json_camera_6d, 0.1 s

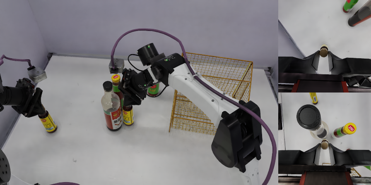R -45 21 779, -73 35 58, 15 -75 64, 29. L -354 52 776, 43 8 90, 78 47 -41, 29. Camera 777, 0 -64 -77
{"right": {"position": [-0.045, 0.021, 0.779], "rotation": [-0.665, -0.561, -0.493, 0.155, -0.749, 0.644], "gripper": 0.029}, "left": {"position": [-0.354, 0.052, 0.776], "rotation": [0.459, -0.878, -0.137, 0.778, 0.472, -0.414], "gripper": 0.029}}

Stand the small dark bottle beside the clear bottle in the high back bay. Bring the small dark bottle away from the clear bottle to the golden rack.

{"right": {"position": [-0.044, 0.008, 0.767], "rotation": [-0.661, -0.563, -0.496, 0.158, -0.751, 0.641], "gripper": 0.000}, "left": {"position": [-0.349, 0.034, 0.754], "rotation": [0.461, -0.876, -0.142, 0.778, 0.476, -0.410], "gripper": 0.000}}
